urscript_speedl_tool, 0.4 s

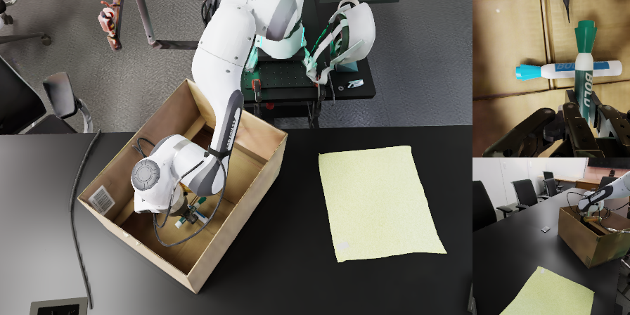R -155 1091 366, 13 99 7, 77 -6 -63, 16. Camera 1149, -1 89 46, 100 1 0

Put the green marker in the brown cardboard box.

speedl(in_tool([-0.010, -0.004, 0.041, 0.00, 0.00, 0.00]), a=5)
rq_move(254)
